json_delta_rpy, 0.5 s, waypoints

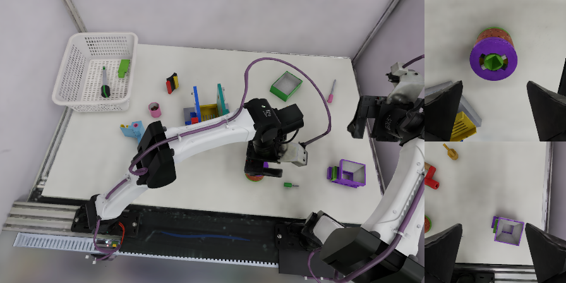R 252 -400 256, 70 1 -71, 2 -100 0, 84. L 202 -133 102, -3 -26 -97, -99 14 -1, 84. Camera -122 -14 829, 46 2 -89, 7 -100 1

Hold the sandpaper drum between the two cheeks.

{"right": {"position": {"x": 0.0, "y": 0.2, "z": 0.1}}, "left": {"position": {"x": 0.0, "y": 3.4, "z": 1.0}, "rotation": {"roll": 0.4, "pitch": 0.3, "yaw": 0.2}, "grip": 1.00}}
